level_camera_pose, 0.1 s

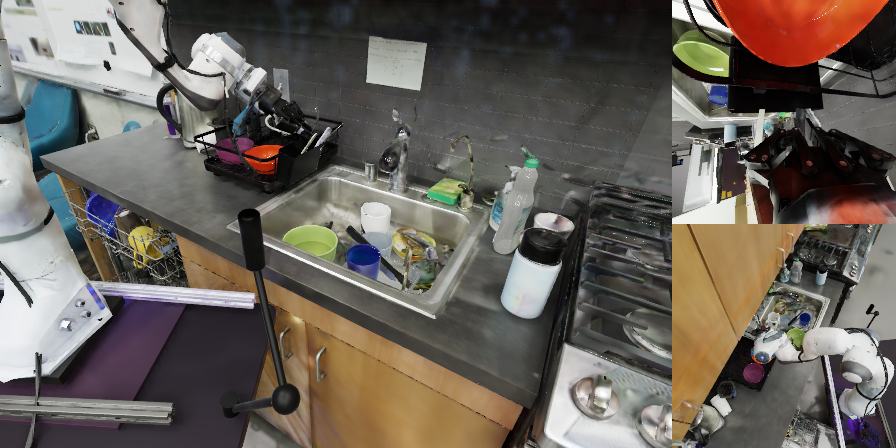R -75 339 994, 77 63 -6, 20 -15 97, 17. Camera 644, 1 54 84, 100 -1 0
R481585499577563494520485597017

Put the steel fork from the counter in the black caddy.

R482586500577563494520484597000
